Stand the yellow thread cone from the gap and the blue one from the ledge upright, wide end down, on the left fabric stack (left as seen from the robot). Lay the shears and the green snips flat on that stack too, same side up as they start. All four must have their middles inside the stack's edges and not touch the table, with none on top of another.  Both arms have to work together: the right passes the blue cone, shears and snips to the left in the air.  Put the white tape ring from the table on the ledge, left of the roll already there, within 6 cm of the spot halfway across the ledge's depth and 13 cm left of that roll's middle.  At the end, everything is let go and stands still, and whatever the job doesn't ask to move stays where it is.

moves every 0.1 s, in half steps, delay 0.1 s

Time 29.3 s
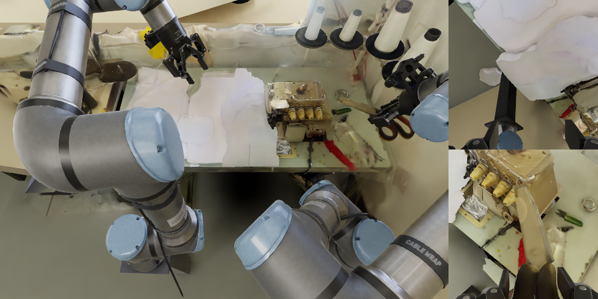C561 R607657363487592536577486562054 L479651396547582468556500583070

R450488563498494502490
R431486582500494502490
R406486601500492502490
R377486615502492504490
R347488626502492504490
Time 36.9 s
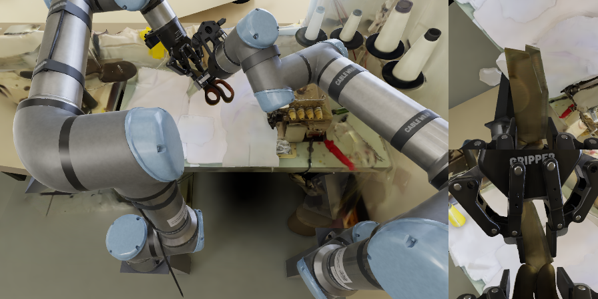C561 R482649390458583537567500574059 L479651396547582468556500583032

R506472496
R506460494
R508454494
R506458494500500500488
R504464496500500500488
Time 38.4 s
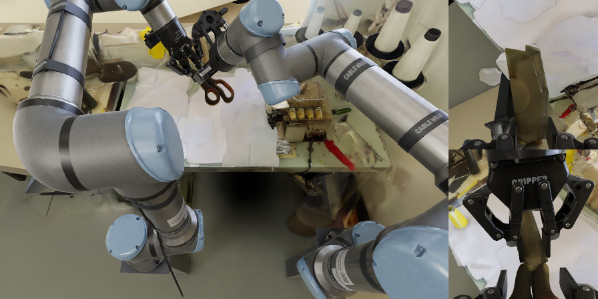C561 R483642389459583538567500574058 L479651396547582468556500583032

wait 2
L496506506
L481526523502510502490
L459556550504522504490
L431596580508538506490
L406634607508554508490
L381672628508568508490
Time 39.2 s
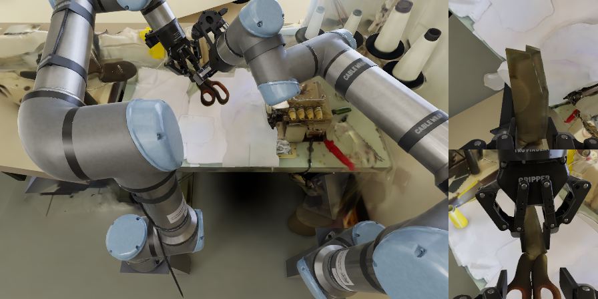C561 R483642389459583538567500574058 L475657400544583466562500578032

L402644605506556506490
L388668612506566506490
L375692615502572504490
L399658593502558504490
L384684598498568502490
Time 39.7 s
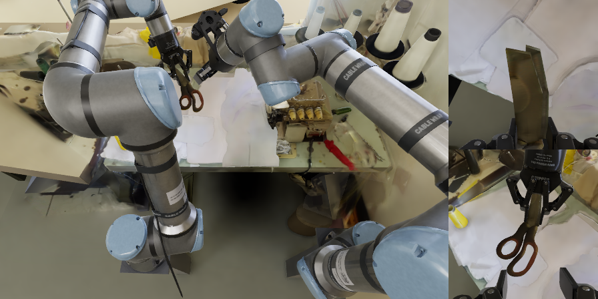C561 R483642389459583538567500574058 L459681417528586456584500554032

L379704595496572500490
L402664575496558500490
L394682574494562500490
L394684566492562498490
L394686562490562497490
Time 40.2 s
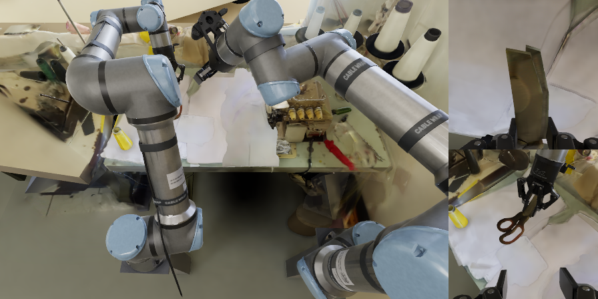C561 R483642389459583538567500574058 L443708430511585448597501523032

L405672553488558497490
L426636538490544497490
L451592525492530498490
L469556514496518498490
L484530507498510500490
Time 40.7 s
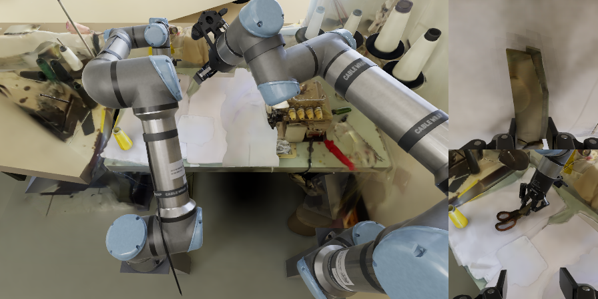C561 R483642389459583538567500574058 L431730437498582443600500497032

L492516504
L494508502
L498504502
hold
hold
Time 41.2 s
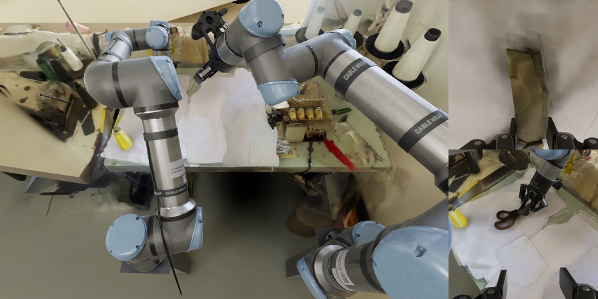C561 R483642389459583538567500574058 L429733438496582443600500493032

hold
L500498500500500500522
L500498500500500500522
L500496500500500500522
L500496500500500500522
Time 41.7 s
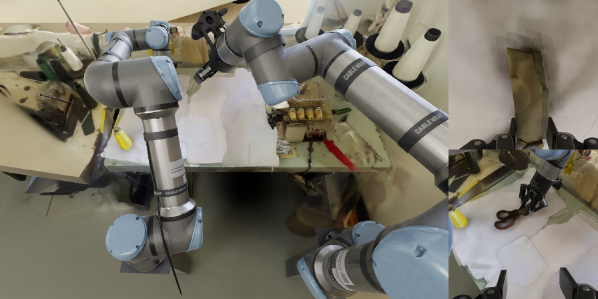C561 R483642389459583538567500574058 L429733438496582443600500493034

L500484500500500500520
L502472498
L500460498
L500460500
L500468500
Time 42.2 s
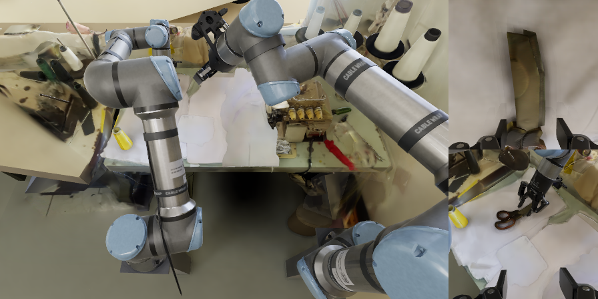C561 R483642389459583538567500574058 L429730438496582442600500493054

L500478500
L500486500
L500490500
L500492500
L500494500
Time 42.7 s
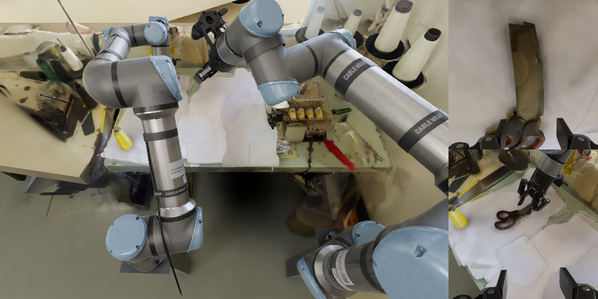C561 R483642389459583538567500574058 L429728438496582443600500493054

L500496500
hold
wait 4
R518504501
R562512505496502496500
R626528507494504492500
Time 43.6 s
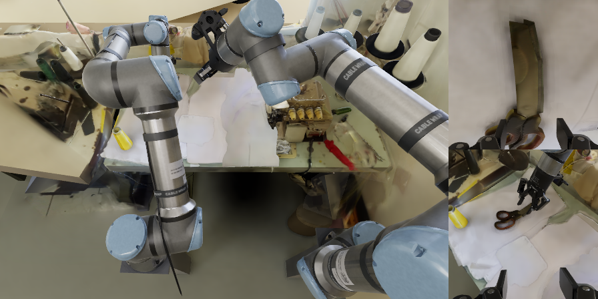C561 R484642389459583538567500574058 L429727438496582443600500493054

R696550499491506489500
R757572482487510487500
R715564480489508489500
R739580457486510491500
R744596431486510493500
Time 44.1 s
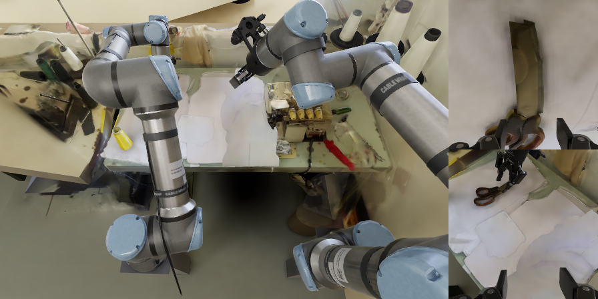C561 R511649389464586535570499572058 L429728438496582443600500493054

R694582439488508495500
R699598417488510497500
R686610402488510501500
R678624390488512503500
R657626386490512505500
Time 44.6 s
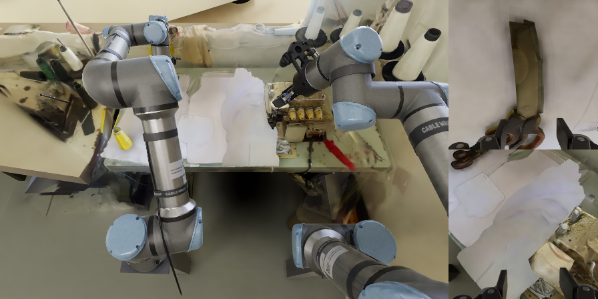C561 R543662379468589532573502568058 L429728438496582443600500493054

R622616399492512508500
R582592422494508506500
R549564449496506506500
R526538469
R513522483
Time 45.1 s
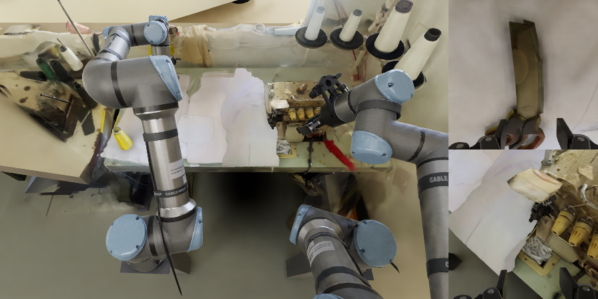C561 R561677366468590530577507564058 L429728438496582443600500493054

R505510490
R502506494
R500504498
hold
hold
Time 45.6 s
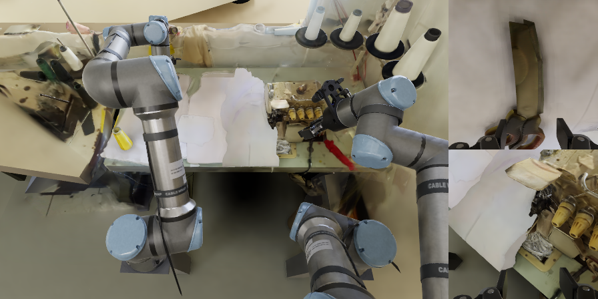C561 R562679364467590529577508563058 L429728438496582443600500493054

hold
R510514507496508502500
R539548520483528511500
R580598534467558522500
R622652539450590537500
R650694532435618550500
R625662521446600543500
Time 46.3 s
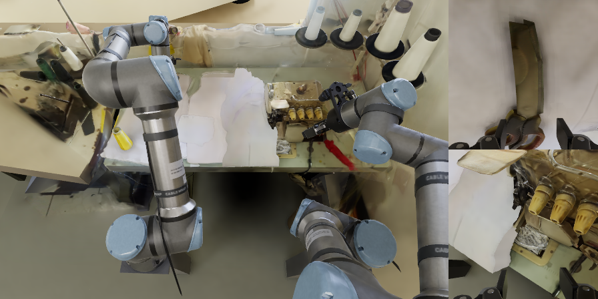C561 R570689368465590526587521545058 L429728438496582443600500493054

R626670503441608547500
R617666486441608549500
R606656476443606549500
R584628473452590541500
R555588479466562530500
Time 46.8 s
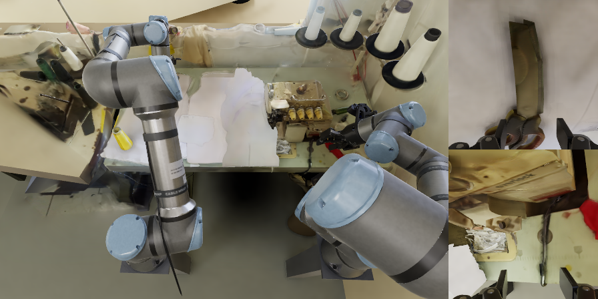C561 R589715368455587520586548482058 L429728438496582443600500493054

R531552486479538519500
R516526493489520509500
R508512496496510504500
R504506498
hold
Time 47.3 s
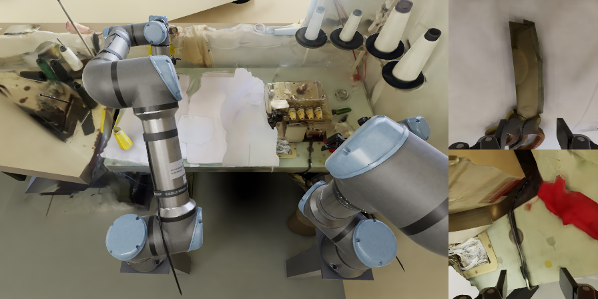C561 R594724366451585520574553459058 L429728438496582443600500493054

hold
hold
hold
R506500506498500498500
R523502517492502492500
R550508539487504481500
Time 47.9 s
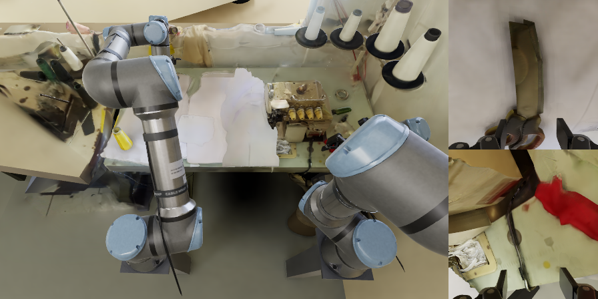C561 R595724366451585521574553458058 L429728438496582443600500493054

R578512568482508469500
R604518604478516459500
R622522641479522447500
R630526677483530441500
R625526709490538435500
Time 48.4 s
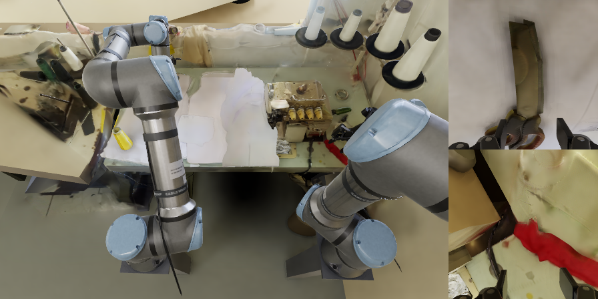C561 R607727377467593514579536450058 L429728438496582443600500493054

R610524728500542436500
R585522735507544438500
R560518724515542447500
R537514696519538455500
R520510649518528467500
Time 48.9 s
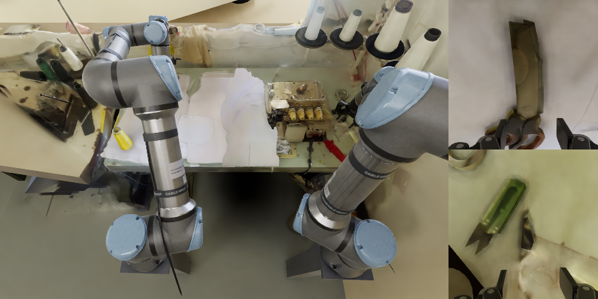C561 R623730409501599517573510433058 L429728438496582443600500493054

R508506601513518479500
R503504558509510488500
R500502532504506494500
R499500516
R500500508
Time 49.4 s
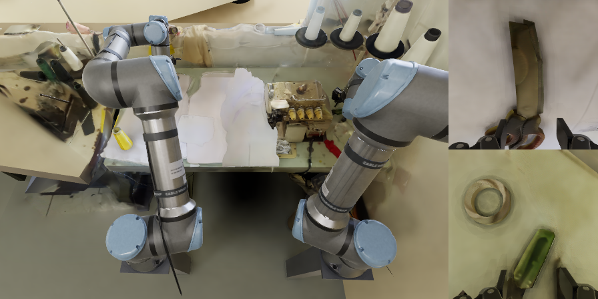C561 R625731424514597522567507426058 L429728438496582443600500493054

R500498504
hold
hold
hold
hold
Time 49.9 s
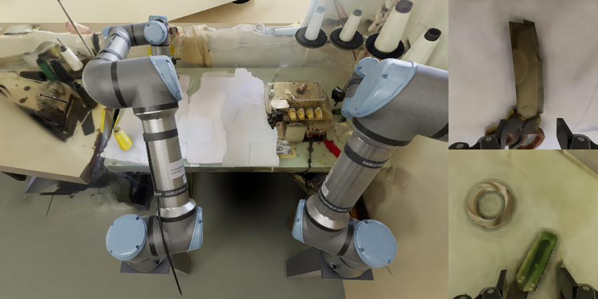C561 R625731425515596522567507426058 L429728438496582443600500493054

hold
hold
hold
hold
hold
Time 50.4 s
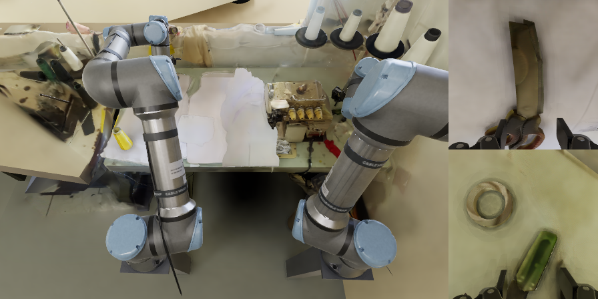C561 R625731425515596522567507426058 L429728438496582443600500493054

hold
hold
hold
hold
hold
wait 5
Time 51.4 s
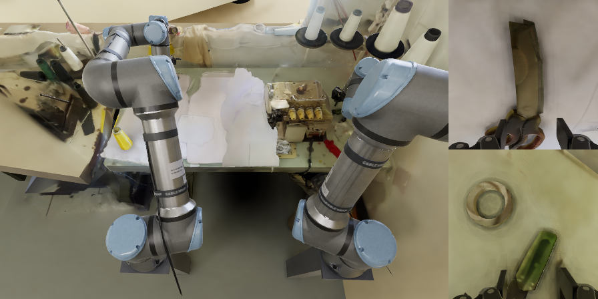C561 R625731425514596522567507426058 L429728438496582443600500493054

hold
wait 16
R502508502
R502514504
R504518506
R506520506
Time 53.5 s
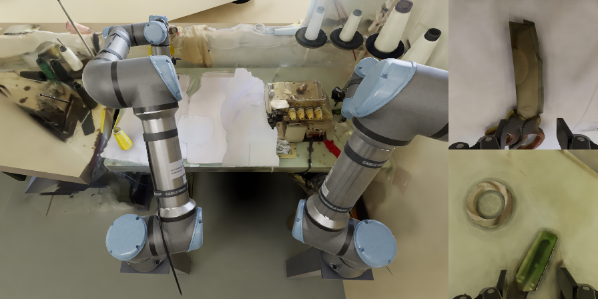C561 R625732425514596522567507426058 L429728438496582443600500493054

R506520506
R506518506
R506516504
R506512504500500500460
R504508502500500500460
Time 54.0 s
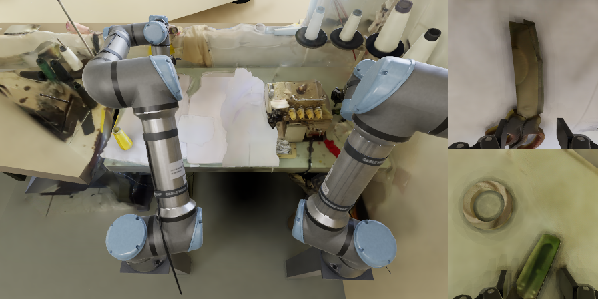C561 R626734426515596522567507426058 L429728438496582443600500493054

R502508500500500500460
R500508498
R498504494498500502460
R496506492498498502467
R498502492498498502482
